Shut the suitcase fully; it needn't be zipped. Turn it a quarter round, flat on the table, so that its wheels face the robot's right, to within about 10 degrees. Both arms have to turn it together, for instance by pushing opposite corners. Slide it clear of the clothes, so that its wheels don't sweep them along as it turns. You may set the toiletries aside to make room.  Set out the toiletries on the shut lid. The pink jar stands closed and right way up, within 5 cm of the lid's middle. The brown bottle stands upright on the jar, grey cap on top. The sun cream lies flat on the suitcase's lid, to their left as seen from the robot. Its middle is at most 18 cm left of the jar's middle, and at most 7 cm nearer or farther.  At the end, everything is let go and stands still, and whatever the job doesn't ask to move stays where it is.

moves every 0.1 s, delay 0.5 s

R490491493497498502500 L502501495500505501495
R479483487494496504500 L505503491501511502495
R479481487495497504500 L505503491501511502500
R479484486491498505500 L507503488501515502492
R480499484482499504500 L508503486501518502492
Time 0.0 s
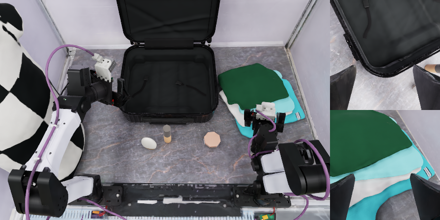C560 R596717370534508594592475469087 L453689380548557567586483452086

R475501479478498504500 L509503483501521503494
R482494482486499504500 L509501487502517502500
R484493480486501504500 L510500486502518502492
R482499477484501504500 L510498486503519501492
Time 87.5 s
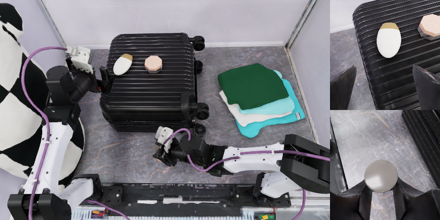C560 R486712330413535535537500593029 L442666386535525590593499464086

R499499501
hold
hold
hold
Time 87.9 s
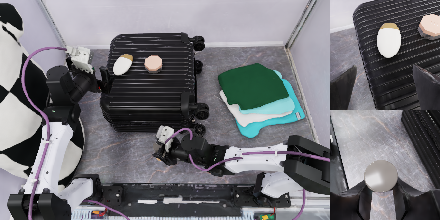C560 R486710330412533535537500593029 L442666386535525590593499464086

hold
R500503499
R500503499
R500503499
R500487502499502498490
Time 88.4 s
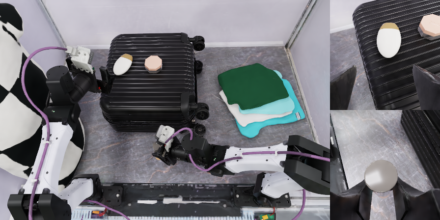C560 R486709330412532535537500593029 L442666386535525590593499464086

R500470505499504499490
R501448508499507499490
R503431511499510499490
R507426513499512498490
R510433515498514495490
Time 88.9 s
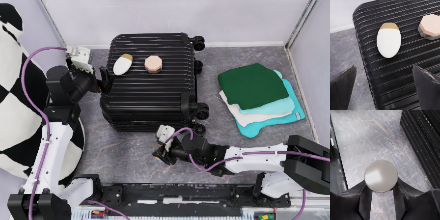C560 R486709330412531535537500593029 L442666386535525590593499464086

R513447522496514492490
R514457529495515490490
R514468544495516490490
R511479556495516489490
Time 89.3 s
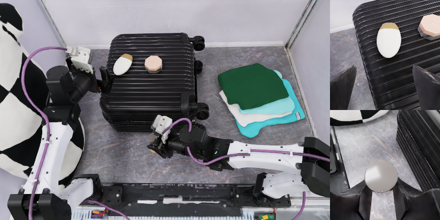C560 R482686334412525540541500591029 L442666386535525590593499464086

R510499556494514489490
R508510551494511489490
R507514544495508491490
R504511528496505493490
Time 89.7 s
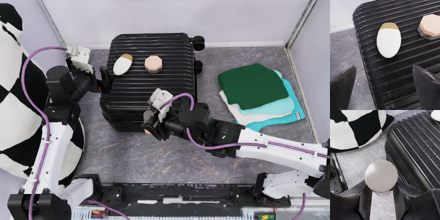C560 R482664340415522548550501587029 L442666386535525590593499464086

R502507529497503495490
R501505531498503496490
R500504539498503497490
R502506533498503496490
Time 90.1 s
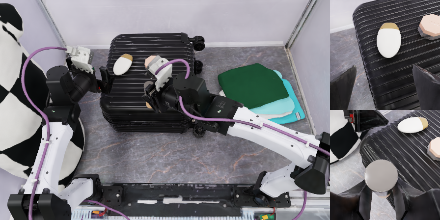C560 R484657358425527560562501578029 L442666386535525590593499464086

R501508532498503496490
R500507531498502496490
R499503538499503497490
R501505532499503497490
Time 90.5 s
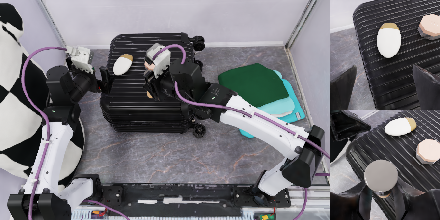C560 R484658369428529563567501575029 L442666386535525590593499464086

R502508533498503496490
R501508532498503496490
R499504538498503497490
R501506531498503497490
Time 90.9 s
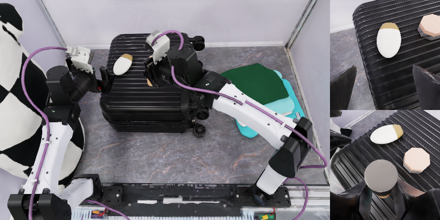C560 R483657383432529567570501571029 L442666386535525590593499464086

R502511527497503496490
R501514521497502495490
R499512520497501496490
R500512519498501496490
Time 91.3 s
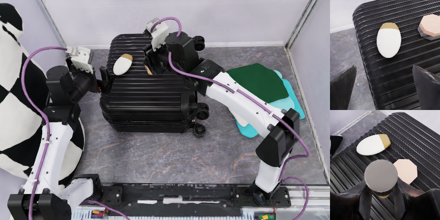C560 R483657393435529570573501568029 L442666386535525590593499464086

R502513516497501496490
R502515509497501496490
R501515503497500497490
R500516500498500497490
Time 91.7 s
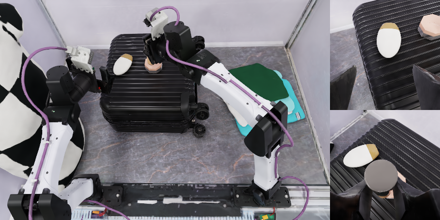C560 R483657405437529573576501565029 L442666386535525590593499464086

R500518499498500497490
R500520500498500497490
R500522501498500497490
R500517500498500497490
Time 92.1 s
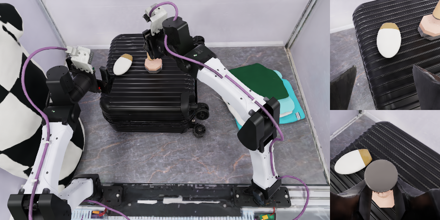C560 R483659409439530573577501564029 L442666386535525590593499464086

R500513500
R500511500
R500511500
R500511500
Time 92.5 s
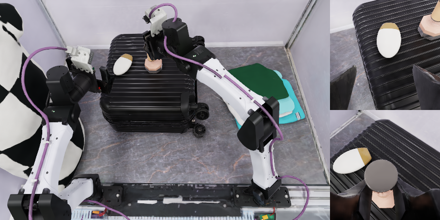C560 R483661409439531573577501564029 L442666386535525590593499464086

R500511500
R500511500
R500511500
R500509500499500498536
R500505500500500499536
R500502500500500500533
R501504499
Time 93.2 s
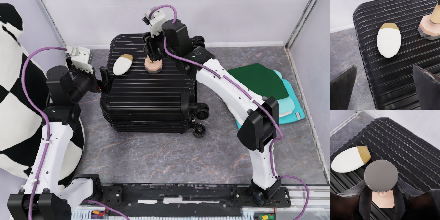C560 R483663410439531573577501564029 L442666386535525590593499464086

R501506498
R501504498
R501503498
R501502498
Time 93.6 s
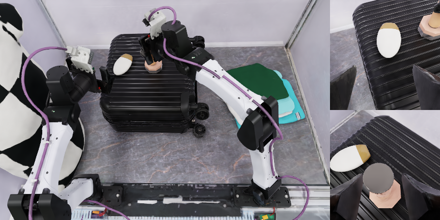C560 R483664410439531573577500564063 L442666386535525590593499464086

R501503498
R501502498
R501502498
R501502498
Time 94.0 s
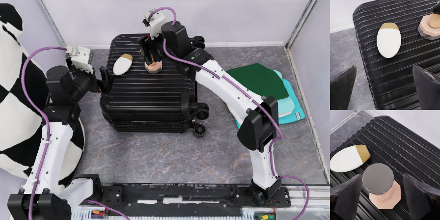C560 R482664410439532573577500564064 L442666386535525590593499464086

hold
hold
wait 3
R501498500
R500498500
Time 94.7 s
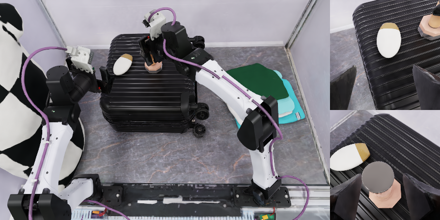C560 R483665410440533573577500564064 L442666386535525590593499464086

R500498500
R500497500
R500497500
R500497500
R500498500
R500498500
R500498500
R500497500
R500497500
R500498500
R500498500
R500498500
R500498500
R509494490
R517490480
R526485470
R530472465503500503500
R523470473504500504500
R521471475506500505500
R518479480506500505500
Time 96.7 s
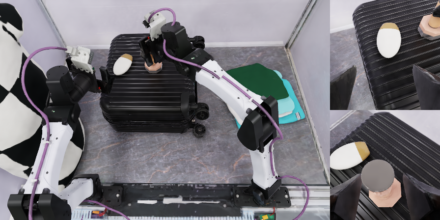C560 R484667409440534572577500564064 L442666386535525590593499464086

R517489481505500504500
R514487484505500504500
R509484490506500505500
R507484493506500505500
